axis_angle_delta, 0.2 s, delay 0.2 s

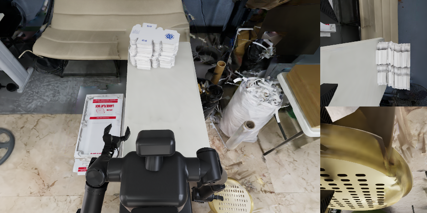R -55 -475 -333, -10 -75 -65, -8 -65 76, 108. L 373 230 118, 95 -16 -27, -17 -99 -1, 108. Camera -190 -10 1261, 52 -2 -85, -2 -100 1

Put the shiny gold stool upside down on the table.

right position: 0.0 -0.1 0.0; rotation: -0.52 -0.53 -0.67 0.1; gripper: 10.4
